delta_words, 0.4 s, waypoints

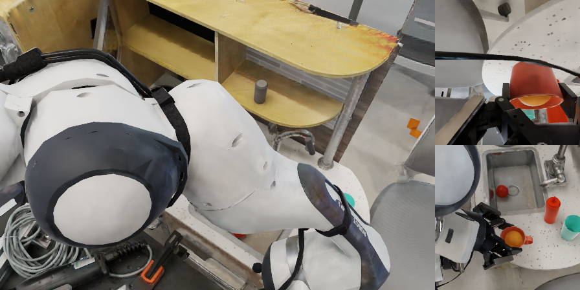R 240 827 278, 31 74 60, -90 2 44, 57. Camera 896, 0 82 58, 100 0 0

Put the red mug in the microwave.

R left 11 up 59 cw 1 tipleft 1 close 40
